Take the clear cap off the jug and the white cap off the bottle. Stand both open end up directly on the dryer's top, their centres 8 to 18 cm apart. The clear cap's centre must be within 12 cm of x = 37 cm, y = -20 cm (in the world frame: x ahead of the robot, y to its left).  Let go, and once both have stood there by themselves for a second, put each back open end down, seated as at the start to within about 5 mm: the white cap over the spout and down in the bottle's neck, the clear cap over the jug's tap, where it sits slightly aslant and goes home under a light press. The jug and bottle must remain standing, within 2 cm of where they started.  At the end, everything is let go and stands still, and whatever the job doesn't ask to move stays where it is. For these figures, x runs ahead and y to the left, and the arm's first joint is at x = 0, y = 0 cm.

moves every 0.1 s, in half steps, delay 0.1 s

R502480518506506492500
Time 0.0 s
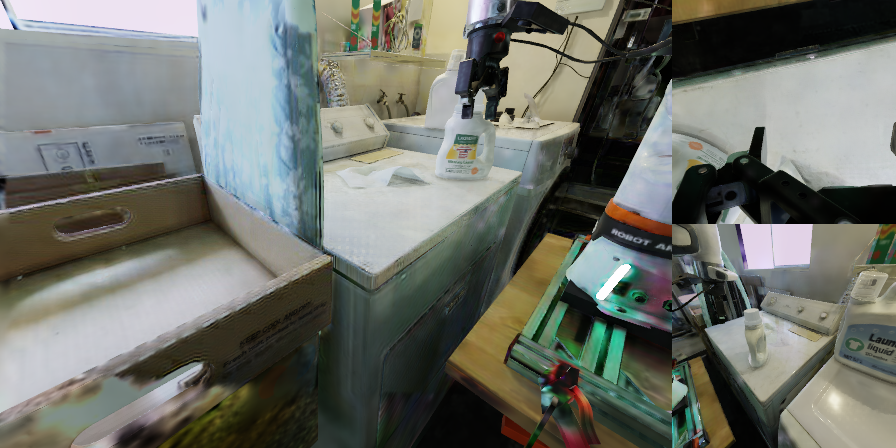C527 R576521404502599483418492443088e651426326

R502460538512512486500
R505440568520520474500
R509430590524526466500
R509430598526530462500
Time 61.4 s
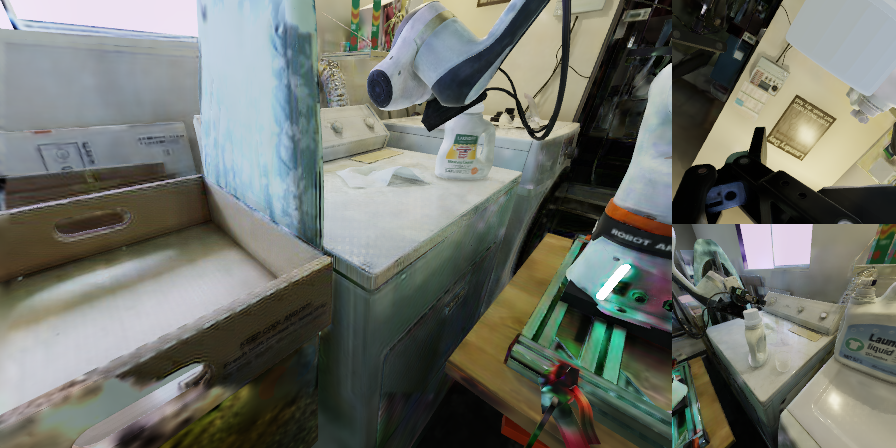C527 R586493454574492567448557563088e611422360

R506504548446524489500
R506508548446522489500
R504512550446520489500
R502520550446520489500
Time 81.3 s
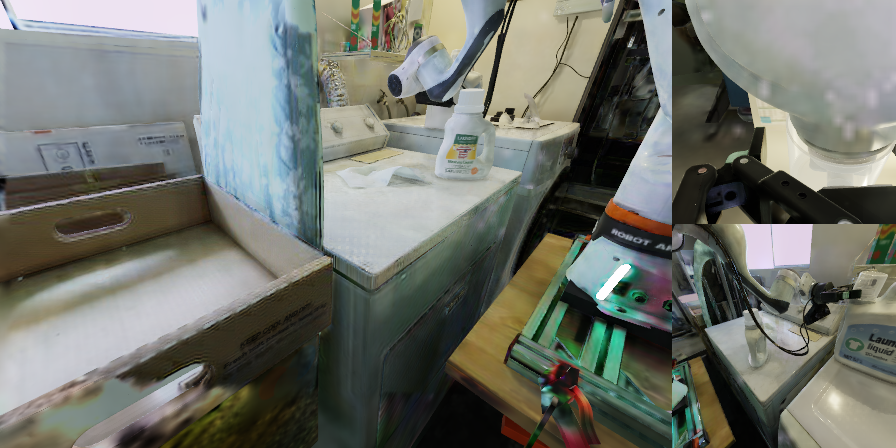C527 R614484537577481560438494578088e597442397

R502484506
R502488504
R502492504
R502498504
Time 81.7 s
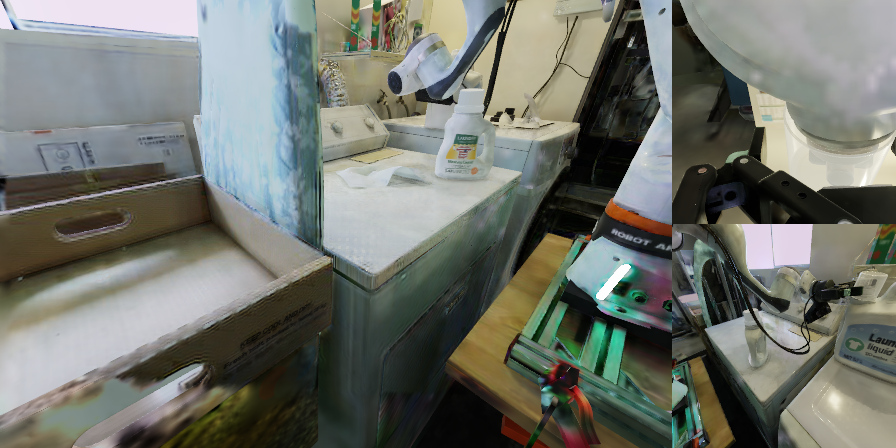C527 R614482537578480560438493578088e597442397

hold
R480500488
R462498474
R444494459
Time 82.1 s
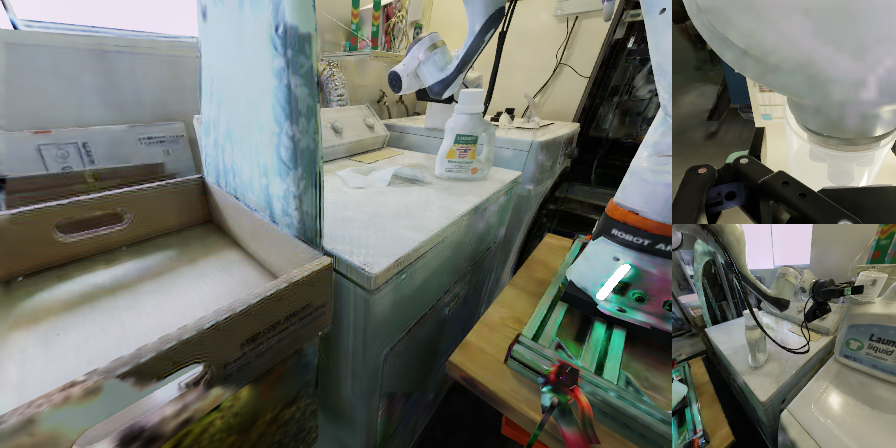C527 R613482537577480560438494578088e597442396

R439494447
R445496445
R466500452
R478502458
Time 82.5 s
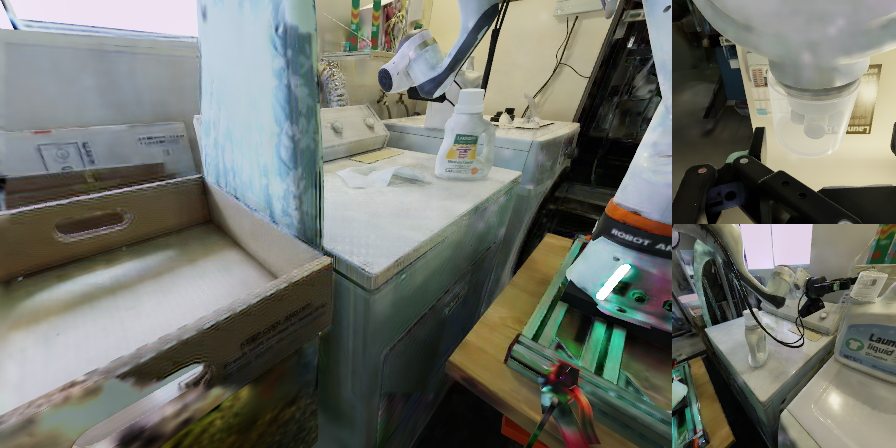C527 R604480533577480561437494577088e595441394

R484502462
R486502464
R486502466
R486502466
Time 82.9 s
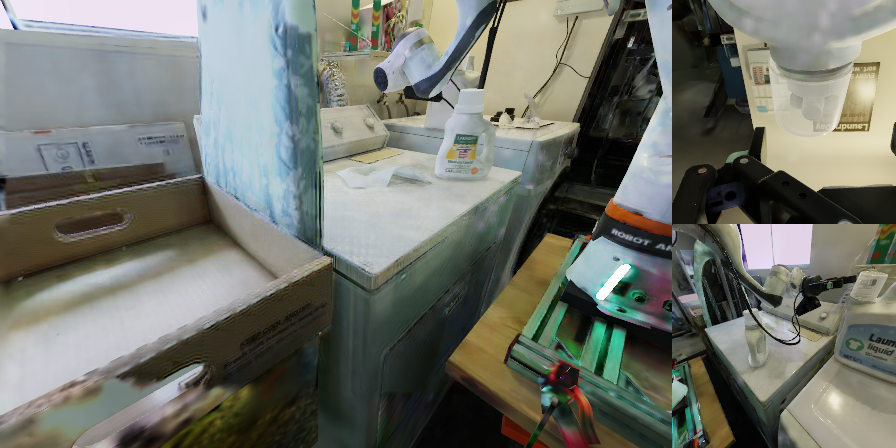C527 R600480530577480561437494577088e594440392

R488502468
R488502468
R488504468
R492504472
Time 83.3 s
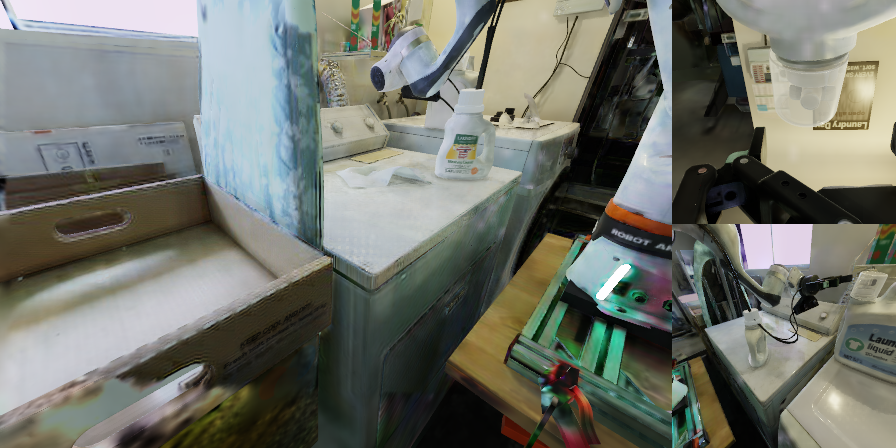C527 R598479528577480561437494577088e594439391

R496504476
R500504480
R504504480
R502504484
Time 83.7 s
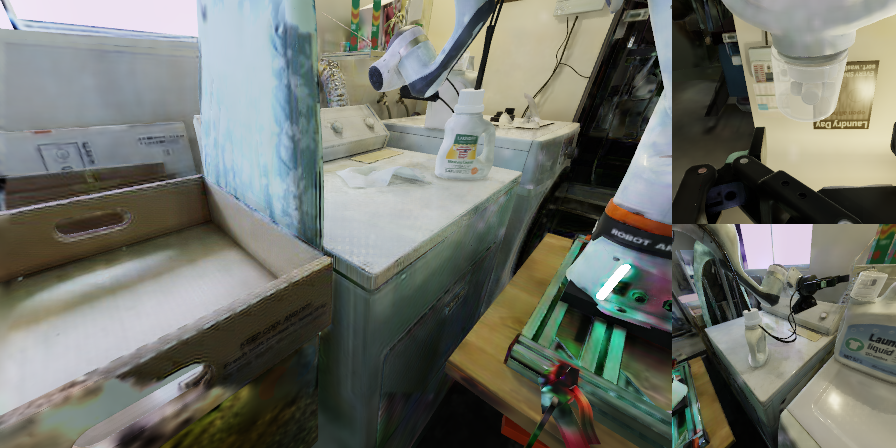C527 R597479526577480561437494578088e594439391

R502502488
R500502494
hold
hold
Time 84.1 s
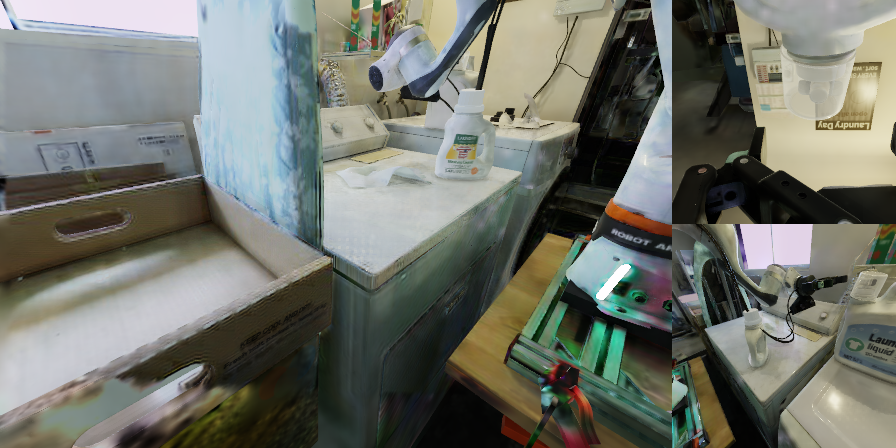C527 R597480524577481560438495578088e595438390

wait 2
R500470502
R500438502
R498402504
R496374504
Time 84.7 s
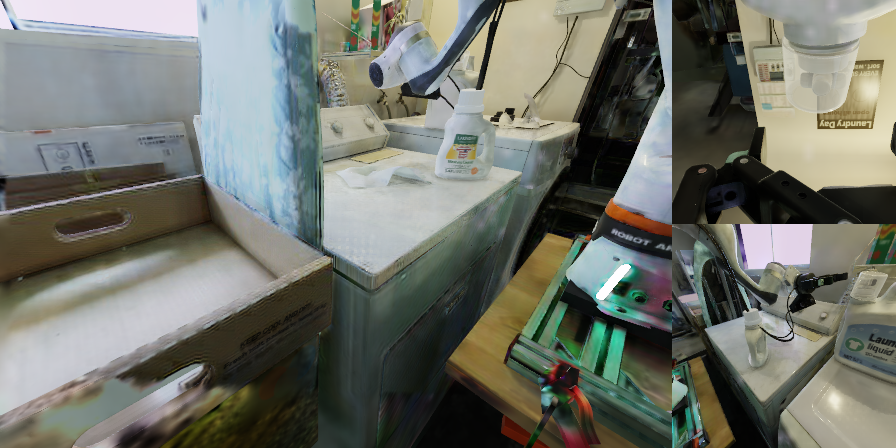C527 R598476524578481560438494578088e596437388

R496362508
R496360510
R494370512
R492382516
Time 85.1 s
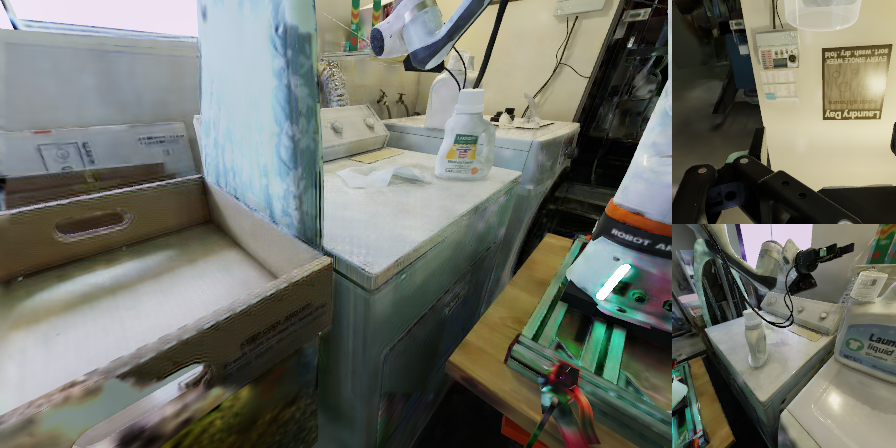C527 R598457522579482559440493579088e600432384

R490420520500496496500
R488454522500494494500
R486480524500494494500
R486492524500494494500
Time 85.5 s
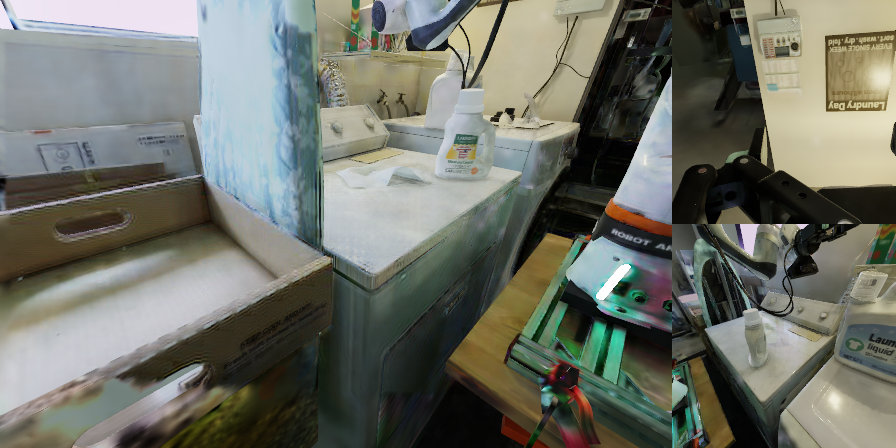C527 R599446522580483558440492580088e603430382

R486492524500494494500
R486492524500494494500
R490492522500496494500
R494494518
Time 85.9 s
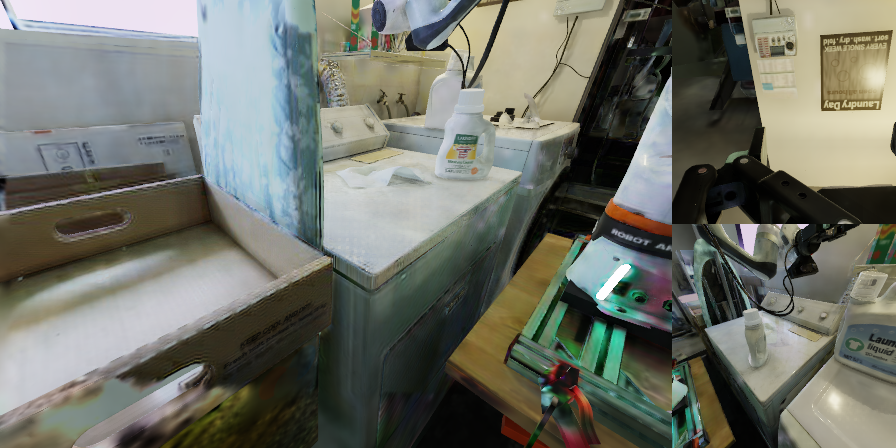C527 R598445523578482560439493579088e603430382

R496496512
R496498508
R496500502
hold
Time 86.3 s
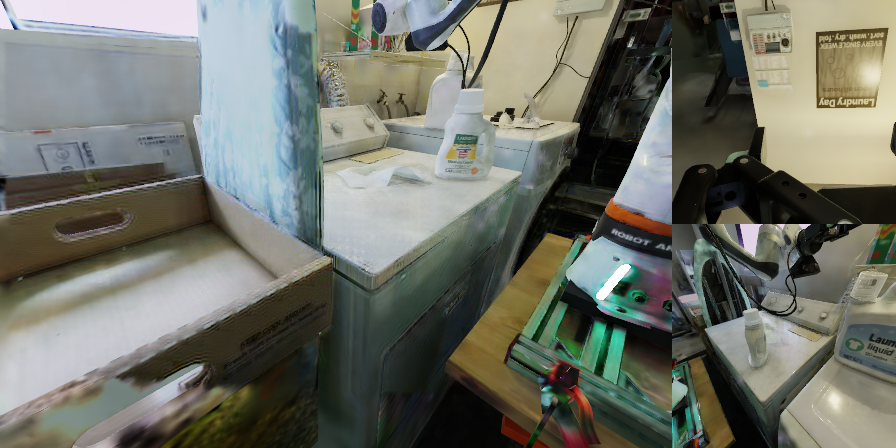C527 R597445525578481560438494578088e602431383

hold
hold
R504500498
hold
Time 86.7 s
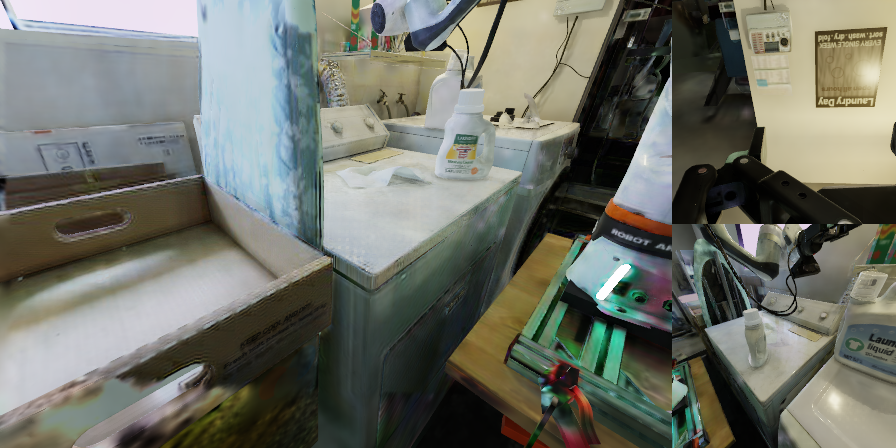C527 R597445525578481560438494578088e601431383

hold
hold
hold
hold
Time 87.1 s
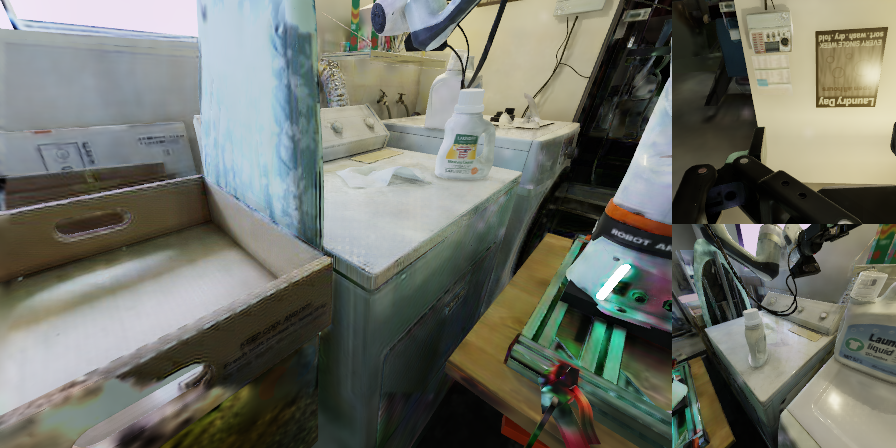C527 R597445525578481560438494578088e601431383

hold
hold
hold
hold
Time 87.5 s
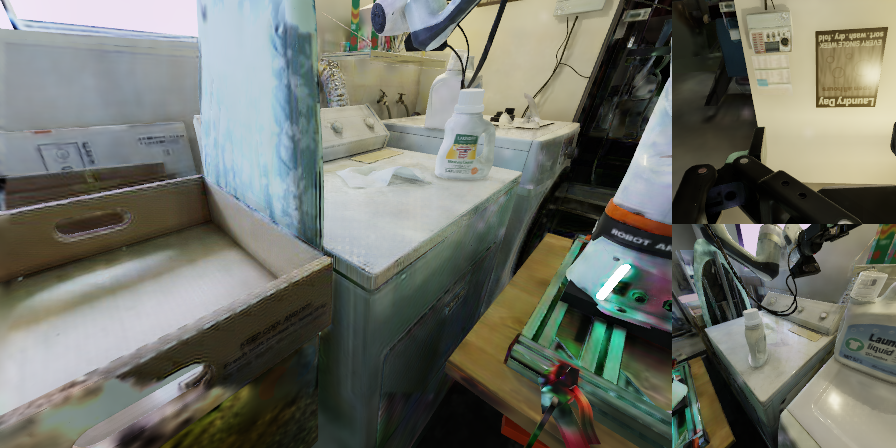C527 R597445525578481560438494578088e601431383

hold
hold
hold
hold
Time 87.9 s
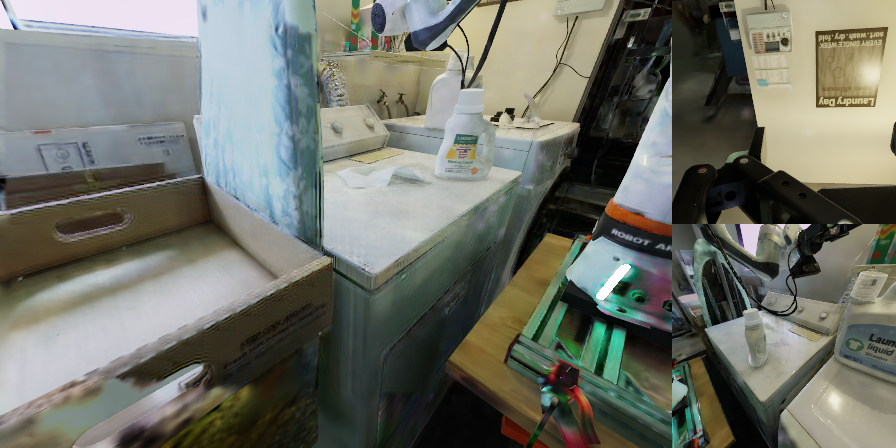C527 R597445525578481560438494578088e601431383

done
